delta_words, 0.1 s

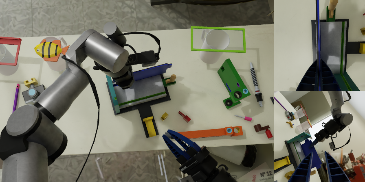R 95 951 144, -72 -7 69, 36 -89 29, 29. L -23 1036 355, 25 97 7, 27 1 -96, 5. Camera 1125, 0 96 28, 100 0 0

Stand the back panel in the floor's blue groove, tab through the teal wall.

R right 0 tipaway 0 open 1 L left 7 near 2 tipaway 0 close 5
